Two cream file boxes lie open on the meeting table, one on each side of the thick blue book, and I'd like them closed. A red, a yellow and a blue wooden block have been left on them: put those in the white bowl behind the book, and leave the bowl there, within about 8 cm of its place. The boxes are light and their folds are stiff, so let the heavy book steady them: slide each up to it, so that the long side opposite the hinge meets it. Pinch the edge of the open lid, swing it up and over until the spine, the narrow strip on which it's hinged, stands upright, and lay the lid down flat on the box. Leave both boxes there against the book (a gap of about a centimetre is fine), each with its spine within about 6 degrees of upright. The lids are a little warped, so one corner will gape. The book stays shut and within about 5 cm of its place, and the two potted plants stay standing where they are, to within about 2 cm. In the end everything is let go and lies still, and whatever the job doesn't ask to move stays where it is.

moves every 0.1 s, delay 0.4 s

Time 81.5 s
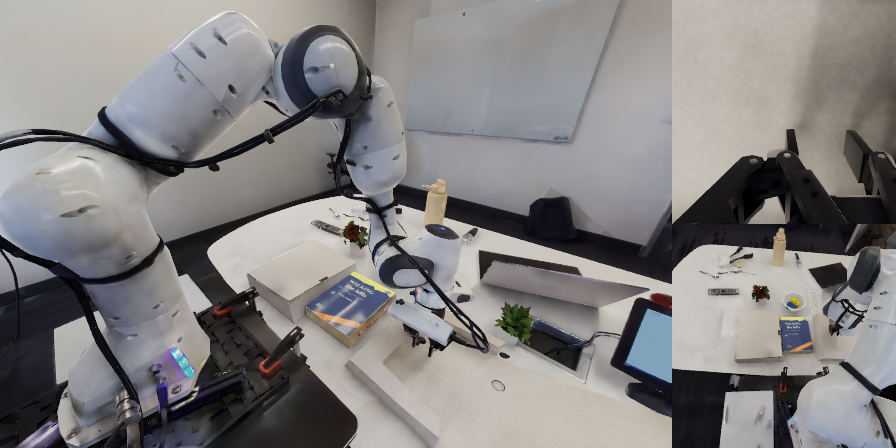C526 R554659376500600497426502567040e491501367

R487487512503502500500
R488487512503502500500
R488487512503502501500
R488487512503502501500
R491487511503502500500
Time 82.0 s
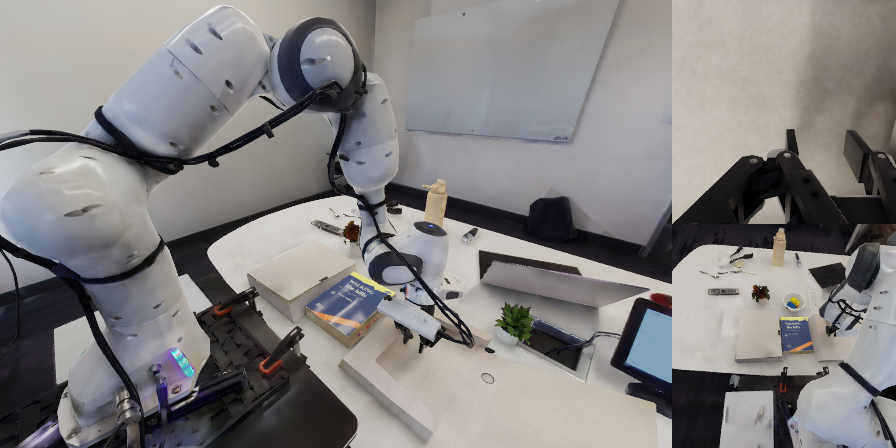C526 R549659378500600497426502567040e489499369

R493487510504502500500
R495487509504502500500
R496488508503502501500
R497488508503502501500
R498488508503502501500
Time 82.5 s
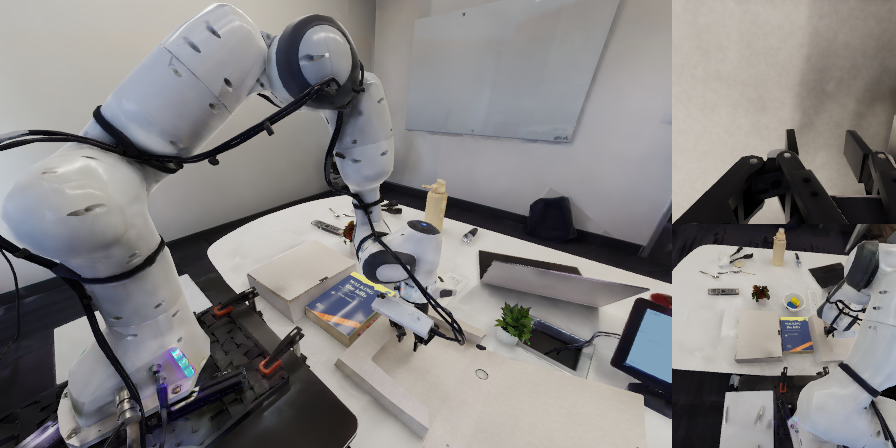C526 R546658379500600497426502567040e488498370

R498489507503501501500
R497491505
R497495502
R497498501
R497501500
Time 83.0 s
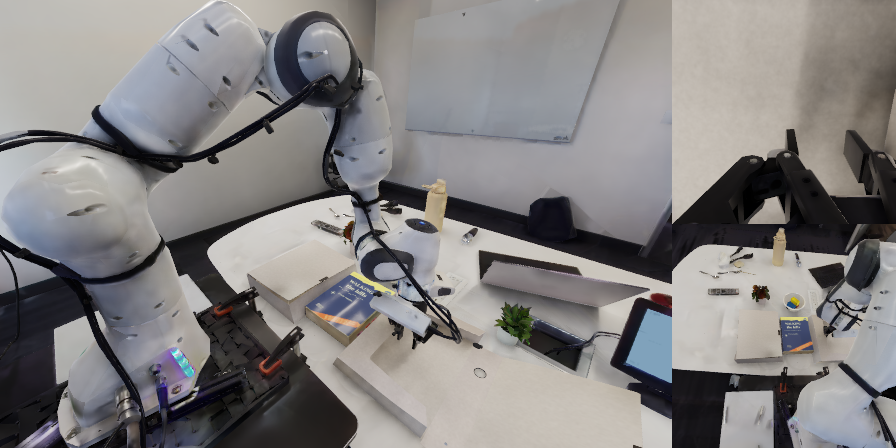C526 R546657380500600498427501568040e488497369

R497502501
R497502501
R497502501
R498502501
R498502502
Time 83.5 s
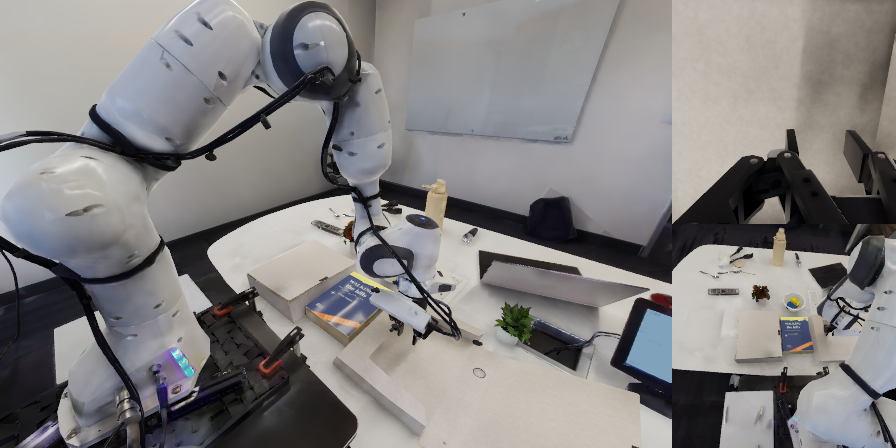C526 R546655381500600500427500569040e487494368

R498502502
R498502502
R504489497
R509476492
R516465486
R522456481
R528455472
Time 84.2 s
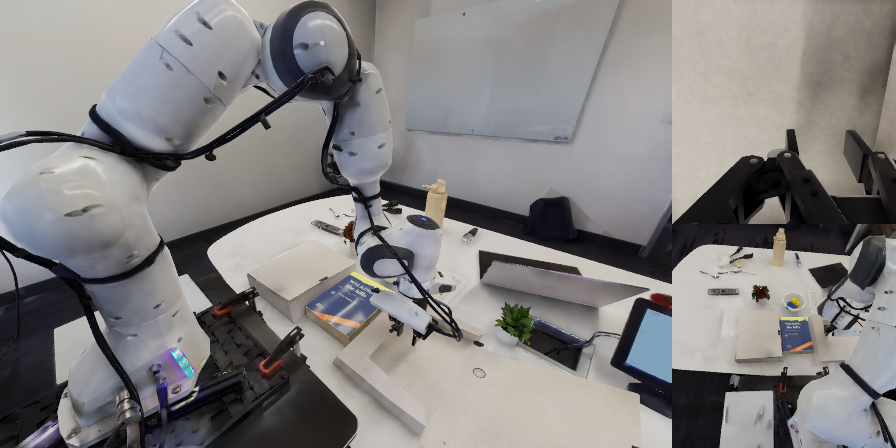C526 R545655381499600500427500568040e487494368

R530458466499500497500
R532467460499500496500
R534475456499500496500
R536485454500500496508
R538491453500500496508
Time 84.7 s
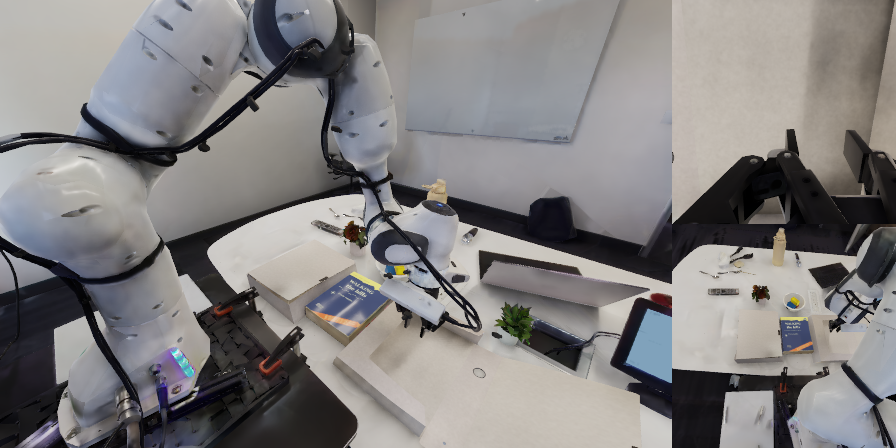C526 R550644378497600502427497568040e485488364

R541495454500500495510
R543497456501500495500
R544500458501500495507
R545502459501500495500
R546505458501500495507
